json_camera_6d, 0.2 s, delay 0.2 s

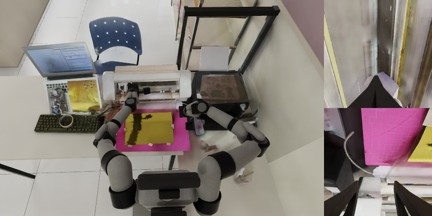R 145 28 1169, -5 11 99, -100 7 -6, 46. L -189 -152 1278, -4 -49 87, 1 87 49, 0. Camera 1206, 2 -51 -86
{"right": {"position": [0.145, 0.028, 1.169], "rotation": [0.072, 0.992, -0.106, -0.996, 0.066, -0.062], "gripper": 0.046}, "left": {"position": [-0.189, -0.152, 1.278], "rotation": [0.999, -0.027, 0.031, 0.009, 0.873, 0.489], "gripper": 0.000}}

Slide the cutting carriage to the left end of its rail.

{"right": {"position": [0.145, 0.028, 1.169], "rotation": [0.072, 0.992, -0.105, -0.996, 0.066, -0.062], "gripper": 0.047}, "left": {"position": [-0.196, -0.154, 1.276], "rotation": [0.998, -0.045, 0.037, 0.020, 0.866, 0.500], "gripper": 0.000}}
